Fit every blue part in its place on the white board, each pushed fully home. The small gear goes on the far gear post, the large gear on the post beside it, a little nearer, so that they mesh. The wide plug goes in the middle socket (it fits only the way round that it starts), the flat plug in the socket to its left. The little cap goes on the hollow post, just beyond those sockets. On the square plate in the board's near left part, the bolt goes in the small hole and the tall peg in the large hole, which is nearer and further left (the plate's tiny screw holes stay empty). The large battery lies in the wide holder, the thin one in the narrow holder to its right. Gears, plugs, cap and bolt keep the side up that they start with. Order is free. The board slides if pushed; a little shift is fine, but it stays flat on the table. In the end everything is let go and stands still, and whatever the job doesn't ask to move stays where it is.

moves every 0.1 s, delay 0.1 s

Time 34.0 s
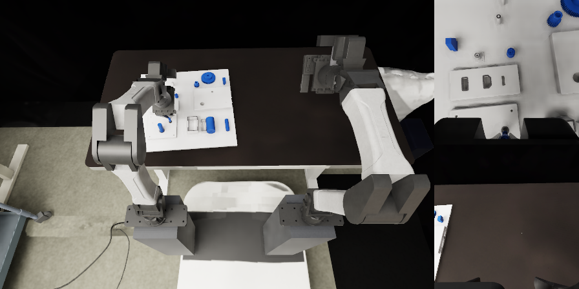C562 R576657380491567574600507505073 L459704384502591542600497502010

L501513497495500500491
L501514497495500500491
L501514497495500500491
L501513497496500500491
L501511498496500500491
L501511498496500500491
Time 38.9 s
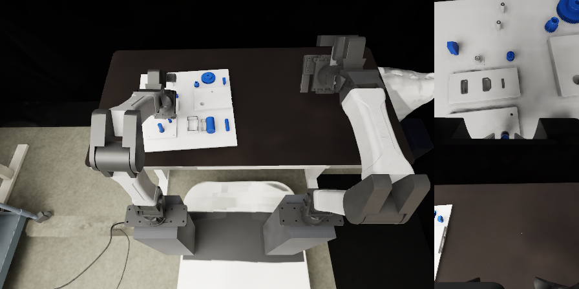C562 R576657380491567574600507505073 L459705384503586551600496501026

L494471506498499500500
L493468511
L488470517
L486477518497499500500
L482487523495499500500
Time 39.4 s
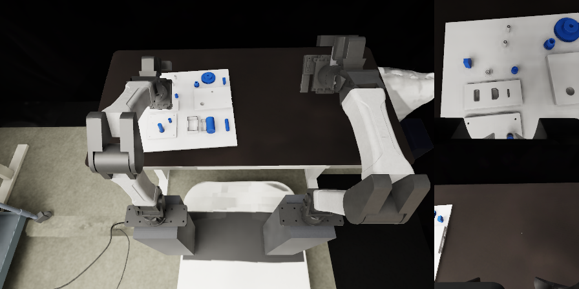C562 R576657380491567574600507505073 L455692390501584554600497504026

L481496527493499499500
L487504518492500499500
L486506520493500499500
L485505523493501499500
L487505524494501498500
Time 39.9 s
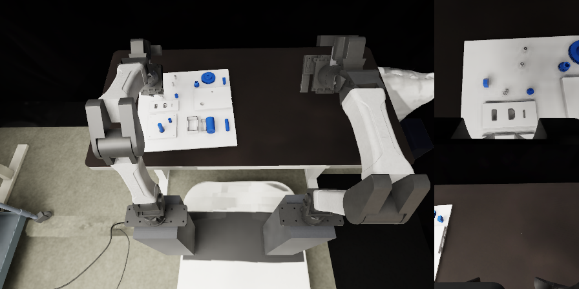C562 R576657380491567574600507505073 L448689401499586552600497506026

L484507527495500498500
L484511524495500498500
L490512518495501498500
L491517516495501498500
L494520513495501498500
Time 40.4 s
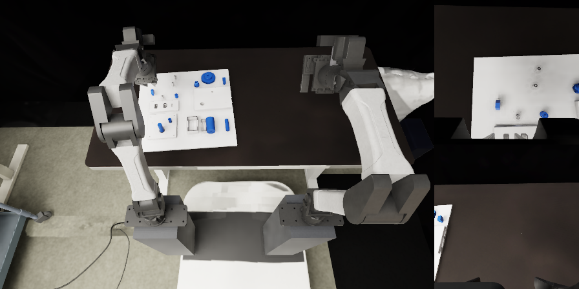C562 R576657380491567574600507505073 L441690412498586551600497508026

L495519513496501498500
L495521511496500499500
L496520510497500499500
L496518511
L496516511
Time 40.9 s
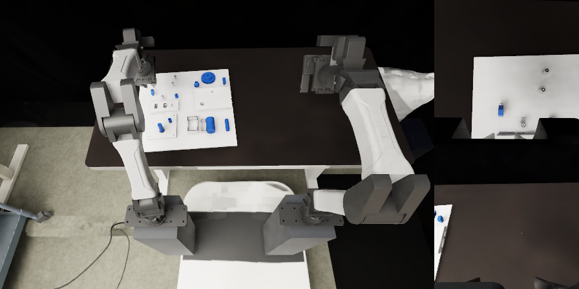C562 R576657380491567574600507505073 L440696414498588548600497509026

L495513511
L496512512
L497513512
L497514512
L498513510
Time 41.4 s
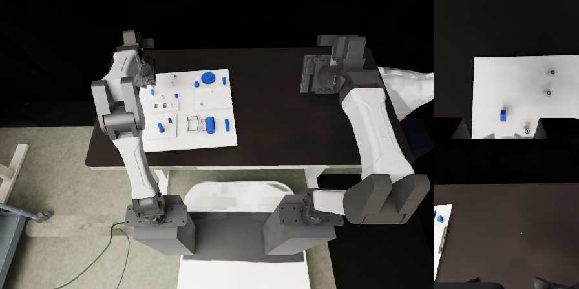C562 R576657380491567574600507505073 L438699416498588548600497509026

L498510508
L499508507
L499507507
L500507507
L500507506
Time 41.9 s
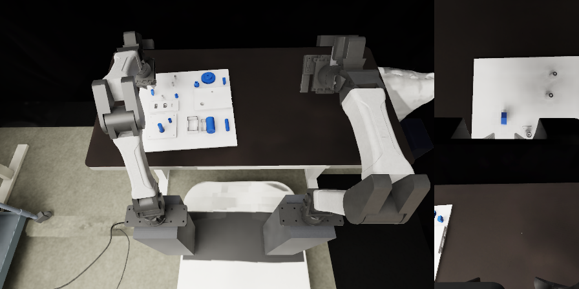C562 R576657380491567574600507505073 L438700417498587548600497509026

L500507505
L500505502
hold
hold
L500498501
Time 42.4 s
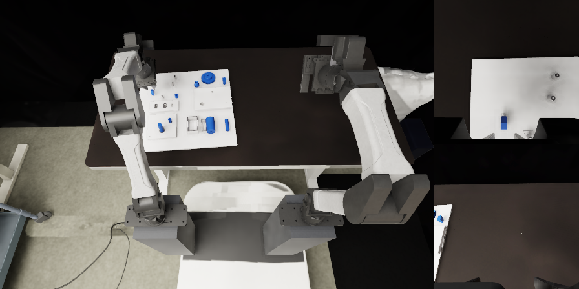C562 R576657380491567574600507505073 L438701418499588548600496509026

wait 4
L500504500
L500507501
L499512503
L499515504499501500500
L499514503
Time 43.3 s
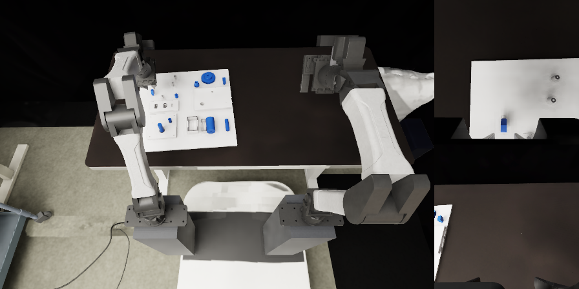C562 R576657380491567574600507505073 L438703419499588548600496508026

L499511503
L499508504
L498508505
L499507504
L499508503
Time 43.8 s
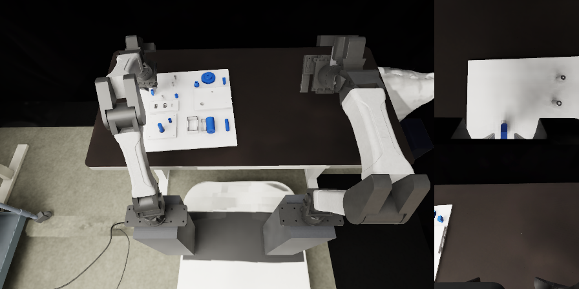C562 R576657380491567574600507505073 L438707420499588547600496508026

L499508502501501500500
L499506502
L500505501
L500506498
L501506497
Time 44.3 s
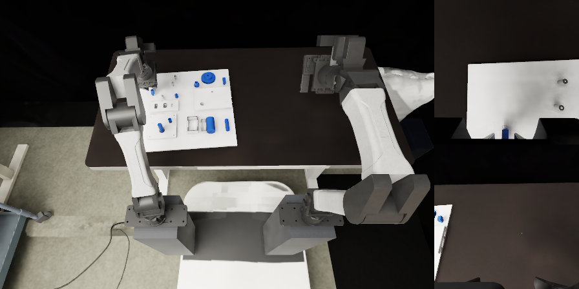C562 R576657380491567574600507505073 L437707421500587549600497507026

L501507497
L501507497
L501507496
L501507496
L500506496
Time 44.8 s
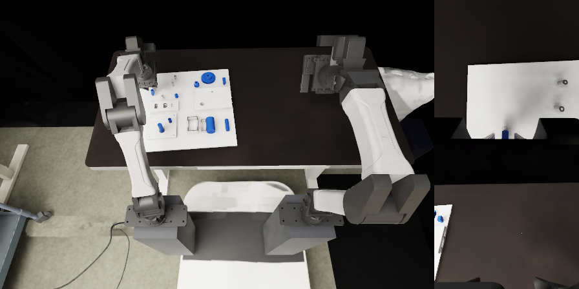C562 R576657380491567574600507505073 L437708421500587549600496507026

L500503498
hold
hold
hold
L500499500500500500474
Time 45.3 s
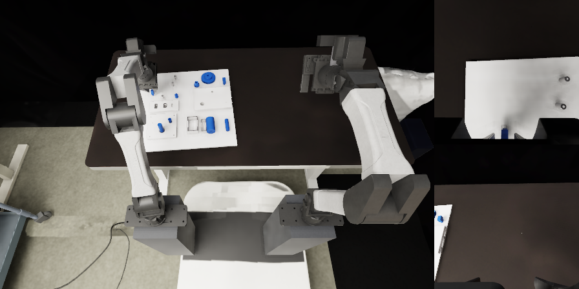C562 R576657380491567574600507505073 L437709420500588548600496507026

L500499500500500500474
L500499500500500500487
L500499500500500500494
L500499500500500500494
L500499500500500500494
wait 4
L500495500
L500490500
L500481500
L500472500
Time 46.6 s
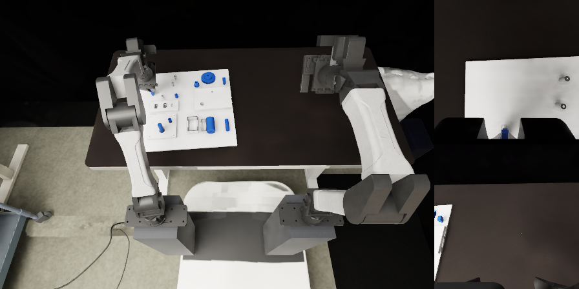C562 R576657380491567574600507505073 L438709420500588547600496507007

L501464499500500501494
L501459497501500502494
L503461490501499504494
L505461485501499505494
L506463478501498508494
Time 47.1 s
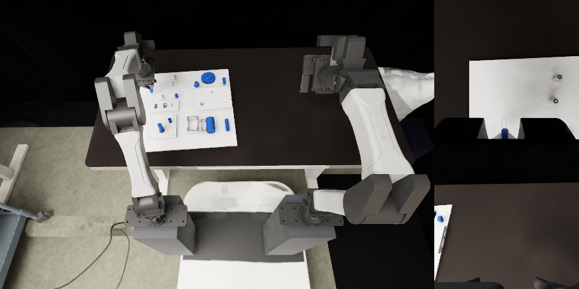C562 R576657380491567574600507505073 L437702418500590545600497507007

L510468472501497511494
L512480467499497512494
L511490467498496512494
L506499475500495511494
L501502482502495509494
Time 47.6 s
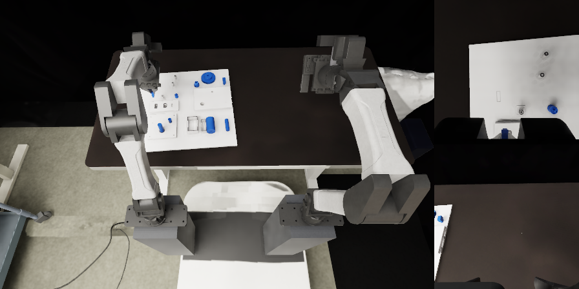C562 R576657380491567574600507505073 L443700405489591539599509506007

L498498493504495507494
L497494501506496506494
L498491507508497505494
L499493506508497504494
L500494504507498503494
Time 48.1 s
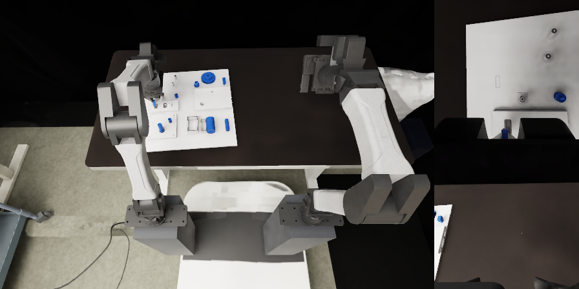C562 R576657380491567574600507505073 L443705402485591538599513508007

L500492505507498502494
L500490506507498502494
L500490507507498502494
L500492506506498502494
L500491505506498502494
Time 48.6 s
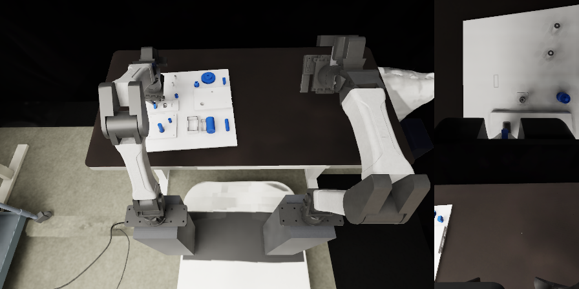C562 R576657380491567574600507505073 L443708402484591539599514508007

L501490505505498502494
L501490504505498502494
L500490504504498502494
L500490503504498502494
L501490503504498502494
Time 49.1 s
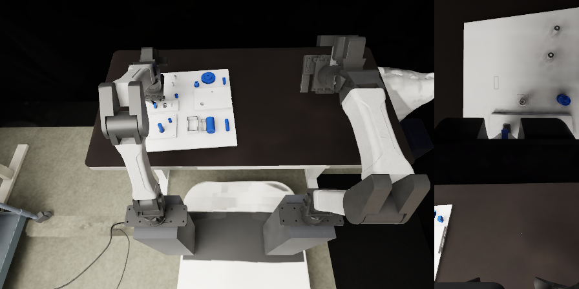C562 R576657380491567574600507505073 L442708403483590540599514509007

L501490503504498502494
L500491502503499501494
L499492502
L499495501
hold
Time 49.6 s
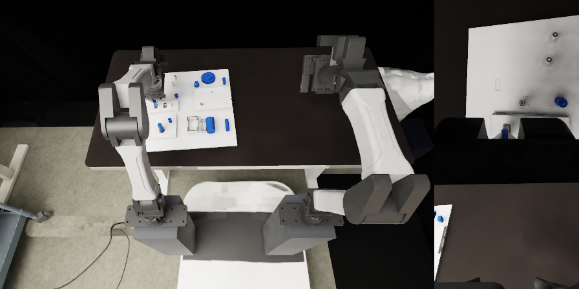C562 R576657380491567574600507505073 L443705404482589543598515511007

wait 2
L498504499
L496506498498499500494
L497508497
L498511497497499500494
L499513497496500500494
L499514497496500500494
L499515497496500500494
L499517497495500500494
L499518496495500500494
L499518496495500500494
L499518496495500500494
L499518496495500500494
L499518496495500500494
L499517496495500500494
L499517496495500500494
L499514497496500500494
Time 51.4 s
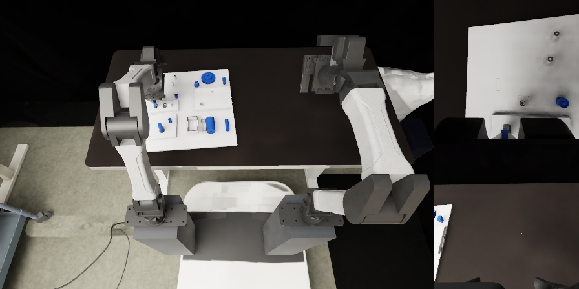C562 R576657380491567574600507505073 L443708403481590540598516511007

L499508498
L499507498
L499507498
L505507500498501498494
L511507503499502497494
L515506505500503496494
L517506507500503495494
L517505509501503494494
L518504510501503494494
L517502507501503494494
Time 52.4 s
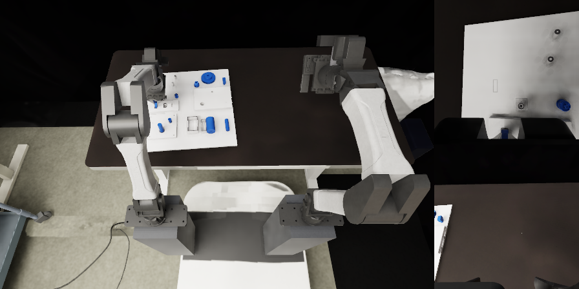C562 R576657380491567574600507505073 L443709404481590540598516511007

L517500507501503494494
L513500505502502492494
L508500504503501490494
L505501502504500487494
L505501501505501486494
L504501500505501487494
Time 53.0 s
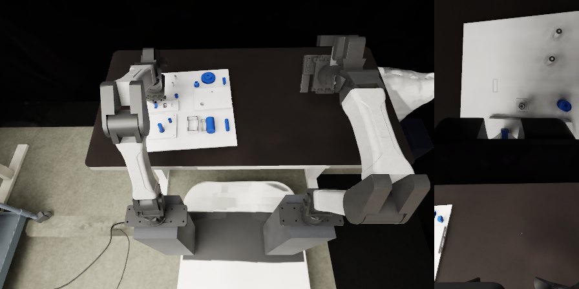C562 R576657380491567574600507505073 L443709404486590541599510512007

L502501500505501489494
L501500499505501490494
L500500498505500491494
L500502498504500493494
L501504498502500496494
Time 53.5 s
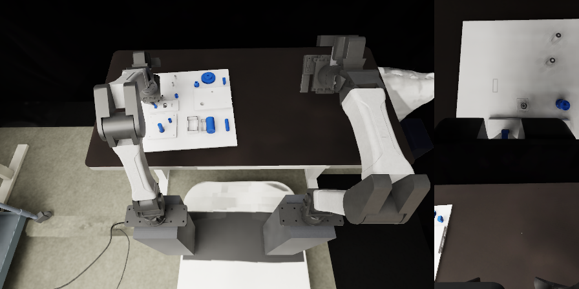C562 R576657380491567574600507505073 L442709404496589546599498512007

L501504499
L501503499
L501503498
L501503498
L501503498
L501503498
L501503498
L501503498
L500498500
L499494501502500500494
L499494501502500500518
L500494501502500500518
L500494501502500500517
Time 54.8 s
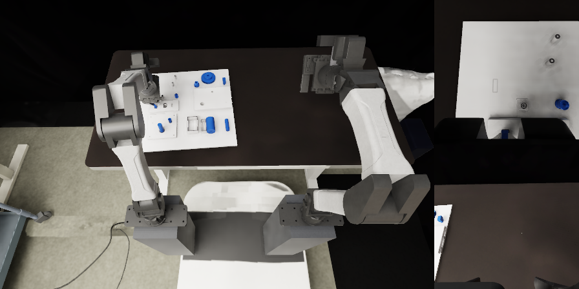C562 R576657380491567574600507505073 L442710404496589546599498512026

L500493501
L500493502
L500493502
L500493502
L500493502
L501488501
L501483500501500500500
L505476500
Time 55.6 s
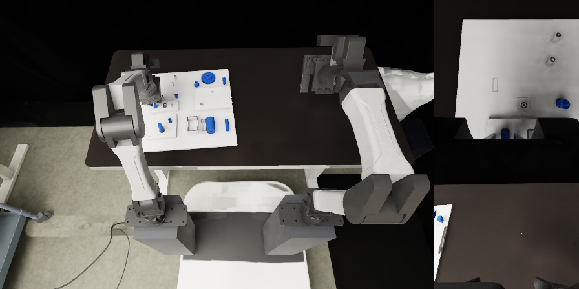C562 R576657380491567574600507505073 L442709403496589546599498512024

L508471500
L515468506
L521466510504500500500
L534470514505500500500
L541474515506500500500
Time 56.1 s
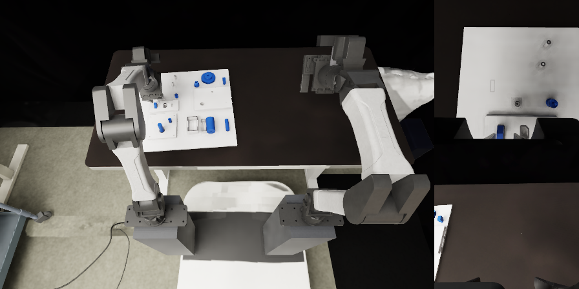C562 R576657380491567574600507505073 L447703405496588547599498512024

L532479512505499500500
L531482514505498499500
L532484516506497499500
L532485517506496500500
L537488519506497500500
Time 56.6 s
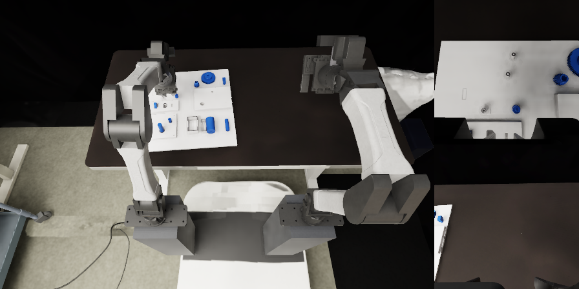C562 R576657380491567574600507505073 L462698409496585553599497512024

L542492521506497500500
L537496521505497500500
L537499521505496500500
L538500520505496500500
L535499520505496500500
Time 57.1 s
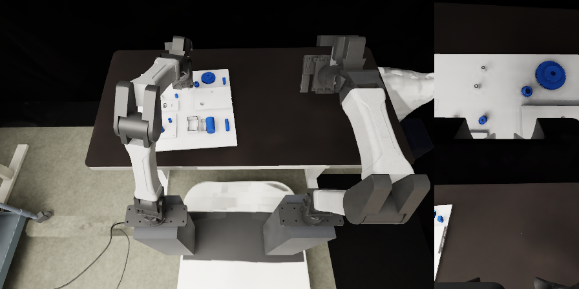C562 R576657380491567574600507505073 L476697415495582557599497513024

L539497521506497499500
L540497522506497499500
L537497521506497500500
L539499520506497500500
L540501519506497500500
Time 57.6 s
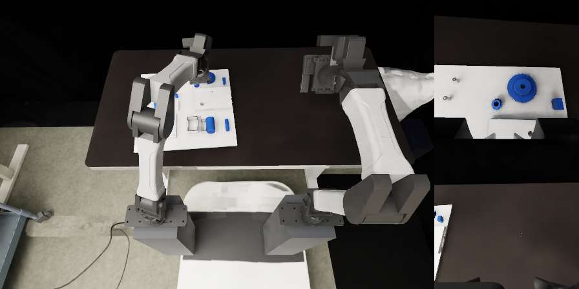C562 R576657380491567574600507505073 L492696422495578563599496514024

L536501518505497500500
L534505517504497500500
L530507515504497500500
L526509512503497500500
L518509508
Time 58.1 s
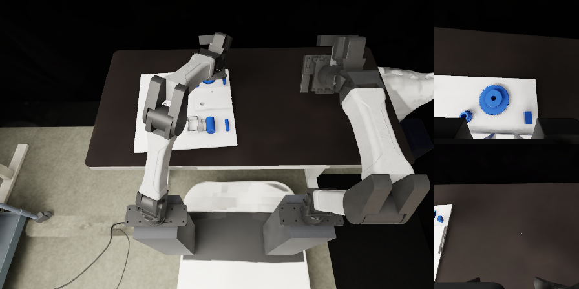C562 R576657380491567574600507505073 L504697427494574567599495515024

L516508508
L514507508502498500500
L514506508
L515508506
L515508506
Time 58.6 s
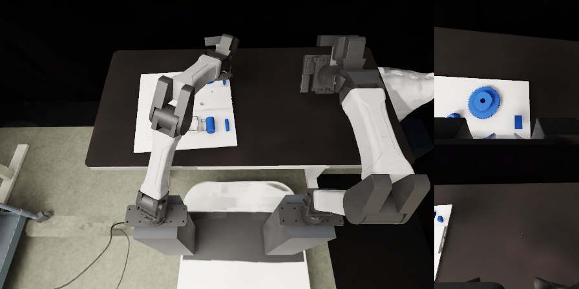C562 R576657380491567574600507505073 L508699429493573568598494517024

L514507506
L512507505501500501500
L512508504
L510508503
L509506503
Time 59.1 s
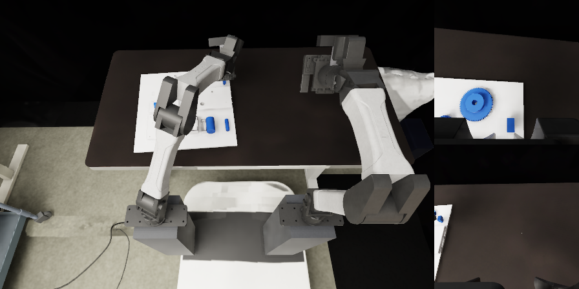C562 R576657380491567574600507505073 L510701430492572569599495517024

L507504503
L506503503
L506503503
L506503503
L506503502
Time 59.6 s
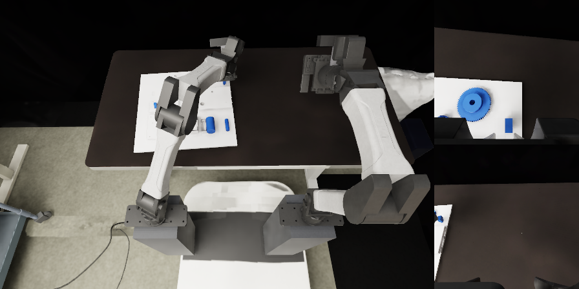C562 R576657380491567574600507505073 L511701431492572569598495517024

L504503501
L502502500
hold
hold
hold
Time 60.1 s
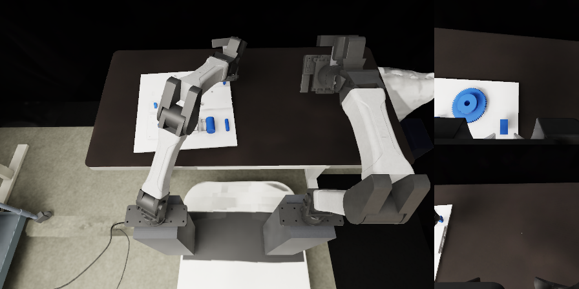C562 R576657380491567574600507505073 L512702431492572569599495516024

L498503501
L498506503
L497510506
L496511508
L497509507501500500500
L498506507
L497504509
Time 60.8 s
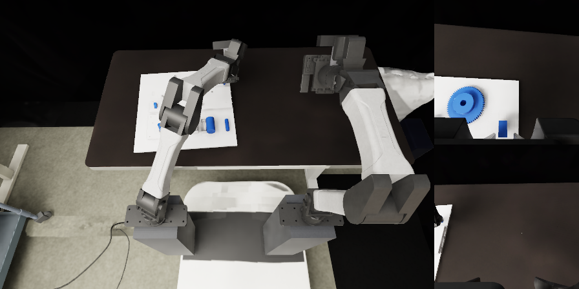C562 R576657380491567574600507505073 L513705432492572569599495516024

L496506509
L495508509
L495508508
L496504507
L498500506
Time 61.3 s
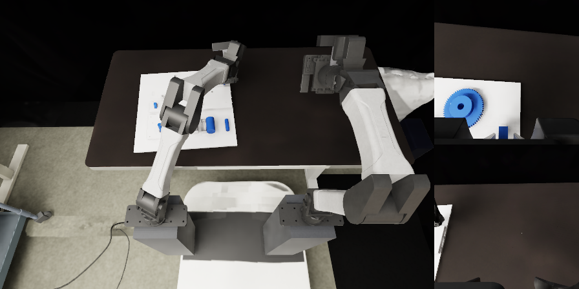C562 R576657380491567574600507505073 L512709434491572568598496517024

L499497505
L499497505
L499498504
L499498504
L499498504
L499499502
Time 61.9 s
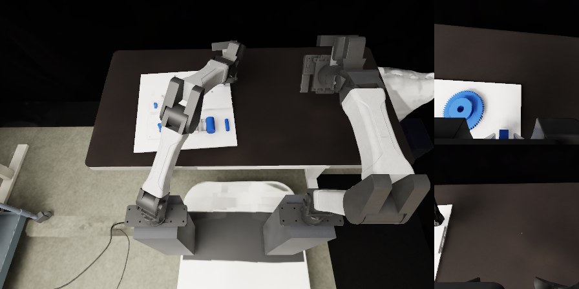C562 R576657380491567574600507505073 L511708435491572569598495517024

hold
hold
L502501499
L501501499
hold
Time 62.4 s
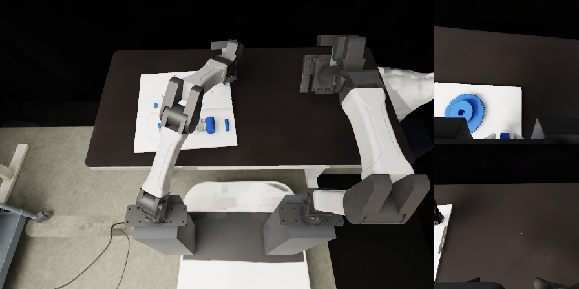C562 R576657380491567574600507505073 L511708435492571570599495516024

hold
L500501499500499500476
L500501499500499500476
L500501499500499500489
L500501499500499500491
